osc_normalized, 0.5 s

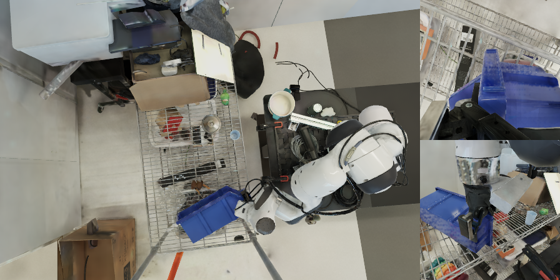R 459 241 91, 5 -15 -99, -46 88 -16, 79. Camera 633 78 1524, 0 -9 -100, -100 4 0

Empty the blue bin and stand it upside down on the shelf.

[-0.016, -0.059, 0.137, 0.242, 0.091, -0.001, 0.11]
